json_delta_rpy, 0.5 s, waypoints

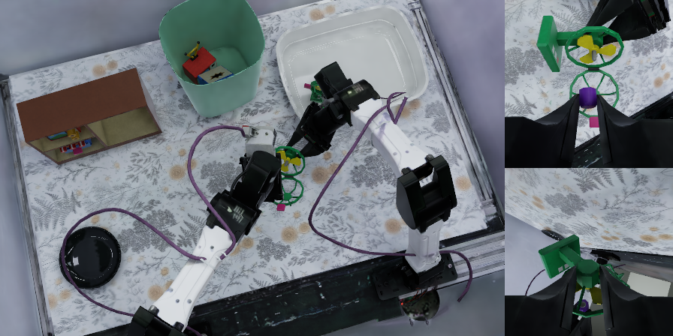R 357 -97 134, -4 58 -82, -74 -57 -37, 28. L 290 -26 208, 48 -46 -74, -39 -87 30, 20. Camera 57 88 1387, 22 -6 -97, -27 -96 0

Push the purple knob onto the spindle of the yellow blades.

{"right": {"position": {"x": 0.1, "y": -0.2, "z": -0.2}, "grip": 0.00}, "left": {"position": {"x": 10.6, "y": -17.1, "z": -14.4}, "rotation": {"roll": -1.1, "pitch": 1.1, "yaw": -1.4}, "grip": 0.00}}
